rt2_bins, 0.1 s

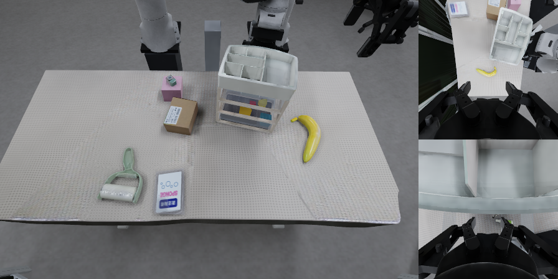R 274 148 103, 33 -8 -94, -23 -97 0, 62. L 485 258 395, 0 0 -100, -100 3 0, 85. Camera 841 -27 659, -45 0 -89, 0 100 0

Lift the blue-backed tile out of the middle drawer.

0 131 127 128 127 125 128 68 128 128 128 128 128 128 0
